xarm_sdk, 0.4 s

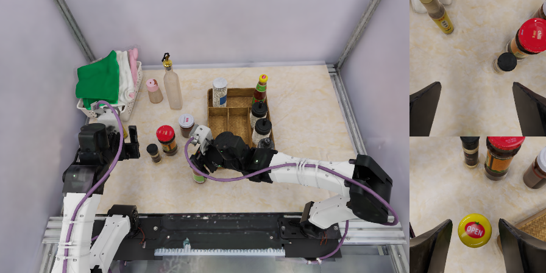R 190 71 174, 40 79 -46, 89 -45 0, 56. L 217 305 230, 82 1 -58, 0 -100 -1, 88. Camera -175 13 952, 50 4 -87, 1 -100 -4
right.set_servo_cartesian([190.4, 70.8, 174.2, 179.8, -62.3, 63.3])
right.set_gripper_position(539)
left.set_servo_cartesian([217.3, 305.3, 229.8, -179.4, -54.6, -0.3])
left.set_gripper_position(850)

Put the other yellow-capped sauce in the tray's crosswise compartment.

right.set_servo_cartesian([192.1, 74.3, 180.3, 180.1, -63.7, 63.2])
right.set_gripper_position(538)
left.set_servo_cartesian([217.3, 305.0, 230.0, -179.4, -54.6, -0.3])
